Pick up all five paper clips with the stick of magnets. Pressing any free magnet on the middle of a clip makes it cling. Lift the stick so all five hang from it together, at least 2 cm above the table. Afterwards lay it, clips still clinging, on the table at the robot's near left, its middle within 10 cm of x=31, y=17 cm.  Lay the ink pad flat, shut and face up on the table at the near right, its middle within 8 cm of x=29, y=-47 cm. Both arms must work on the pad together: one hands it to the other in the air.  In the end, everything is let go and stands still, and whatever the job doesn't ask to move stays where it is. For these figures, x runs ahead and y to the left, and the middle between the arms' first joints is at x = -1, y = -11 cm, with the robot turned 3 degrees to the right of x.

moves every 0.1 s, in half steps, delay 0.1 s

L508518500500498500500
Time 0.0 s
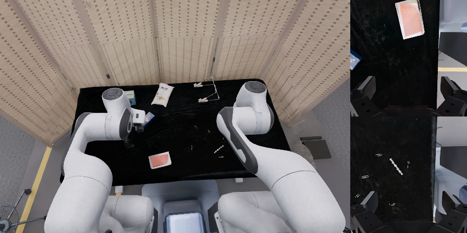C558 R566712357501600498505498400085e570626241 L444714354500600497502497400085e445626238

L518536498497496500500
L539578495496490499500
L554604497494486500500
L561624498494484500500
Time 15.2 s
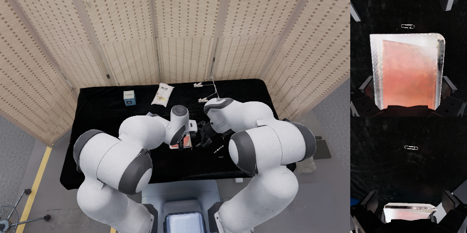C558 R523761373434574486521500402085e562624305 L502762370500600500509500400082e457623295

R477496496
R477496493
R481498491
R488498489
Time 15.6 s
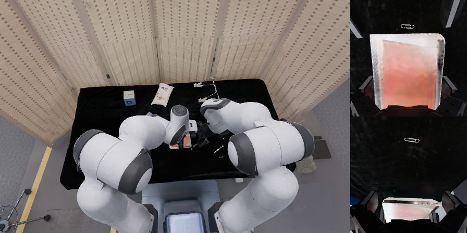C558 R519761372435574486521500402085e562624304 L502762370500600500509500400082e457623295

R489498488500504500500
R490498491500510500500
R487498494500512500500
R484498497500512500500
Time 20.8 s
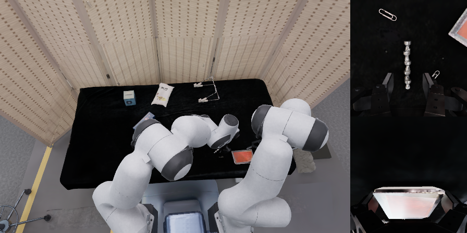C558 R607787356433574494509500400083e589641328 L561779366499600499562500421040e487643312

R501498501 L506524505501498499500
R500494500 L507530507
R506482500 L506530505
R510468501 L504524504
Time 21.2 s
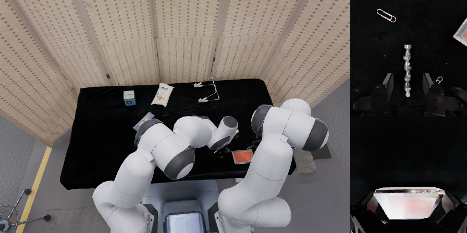C558 R608786356433574494509501400085e589641328 L561783367500600500562500422040e489646313

R527442500 L503512503500500500460
R541426502 L501506501500500500460
R558410501 L503502500500500500463
R562406499 L503504497500500500472
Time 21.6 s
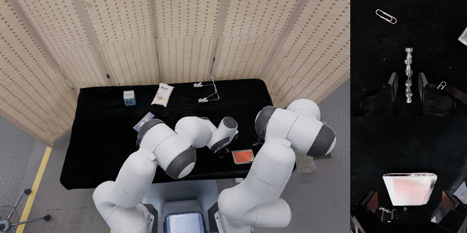C558 R615775357434575495509501400085e589636322 L562785368500600500562500422024e490647314

R564406501 L501506499500500500480
R560408502 L500506497500498500489
R544432502 L500506497500498500490
R530452500 L500506497500500500490
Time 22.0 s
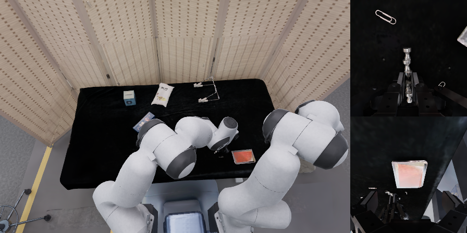C558 R629756358434575495509501400085e591632315 L562785368500600500562500422010e490647314

R510482498 L500506497500500500490
R500492497 L500506497
R496498496 L500506497
R496498496 L500506497
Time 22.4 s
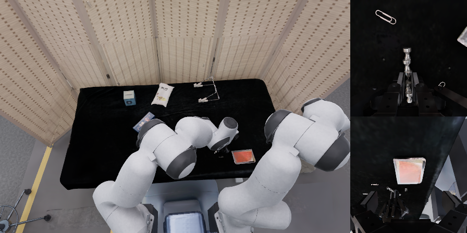C558 R632752359433574494509501400085e592632314 L562785368500600500562500422010e490647314

R497498497 L500506497
R497498497 L500506497
R497498497 L500506497
L500506497
L500506497
L500506497
L500506497
L500498500
L501490501499502499490
L507476525499512499490
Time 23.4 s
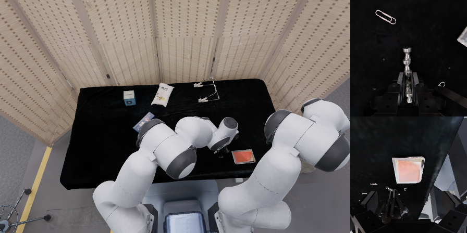C558 R631752358433574494509501400085e592632313 L562785368500600500562500422010e490647314

L512462546497520500490
L515476564499524501490
L518498564499528501490
L515524537499518499490
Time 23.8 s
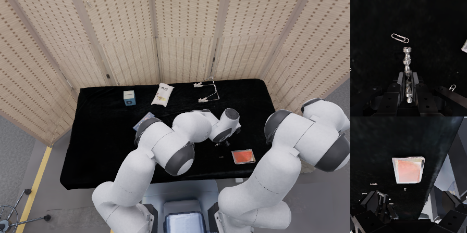C558 R631752358433574494509501400085e592632313 L564780378500600500549501413010e489648317

L508526518499506499490
L503516500
L504512498
L503512500
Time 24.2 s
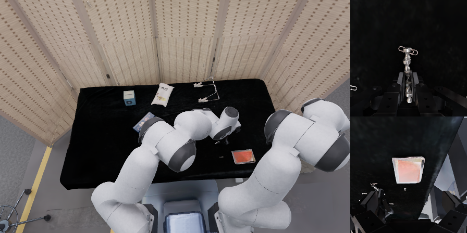C558 R631752358433574494509501400085e592632313 L565784381500600500544500410010e490653320

L501512501
L501506501
L500506500
L500506500
L500506500
L500504500
L500504500
L500504500
L500504500
L499498499499502501490
L499492499
L493476478500520500490
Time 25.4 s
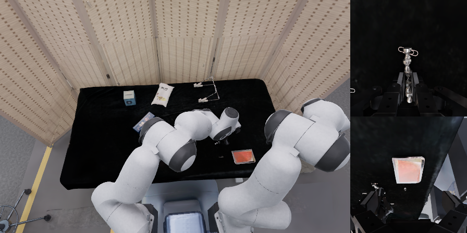C558 R631752358433574494509501400085e592632313 L565785381500600500544500410010e490653320

L489462458500538500490
L478464426499556499490
L471480415499572499490
L474502418499568499490
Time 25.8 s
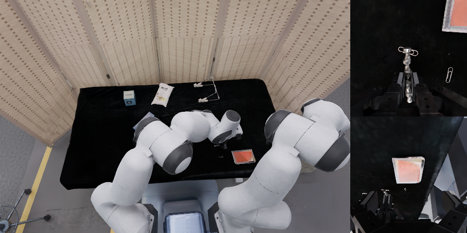C558 R631752358433574494509501400085e592632313 L563779371499600500511500401010e487647317

L478510429500558497490
L488514460500536497490
L490518478501518499490
L497518497500508500490
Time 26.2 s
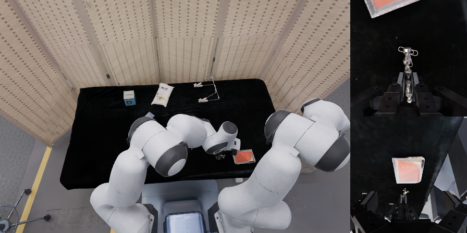C558 R631752358433574494509501400085e592632313 L559782358500600500475500403010e483642314

L501518499
L501512501
L501510501
L501506501
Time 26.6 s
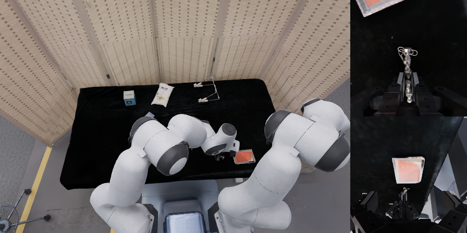C558 R631752358433574494509501400085e592632313 L559785358500600500473500404010e484643315

L501506501
L500506500
L500506500
L500506500
L500506500
L500506500
L500506500
L500506500
L500506500
L500498500
L500490500
L500474500
L500462500
L500468497
L497484497
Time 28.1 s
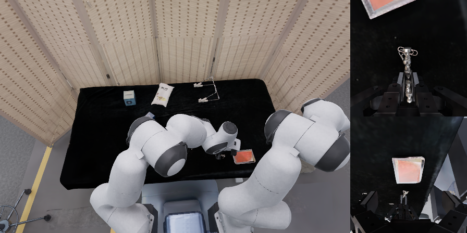C558 R631752358433574494509501400085e592632313 L559780358500600500473500404010e483642314

L498500496
hold
hold
hold
